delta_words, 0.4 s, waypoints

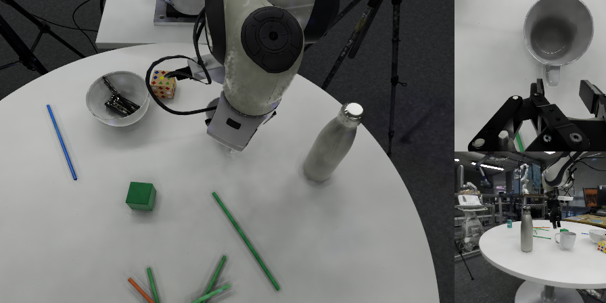R 24 563 347, -8 96 25, 95 0 31, 48. Camera 688, 1 88 47, 100 -1 0

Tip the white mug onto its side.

R left 2 down 62 away 3 tipaway 0 close 12
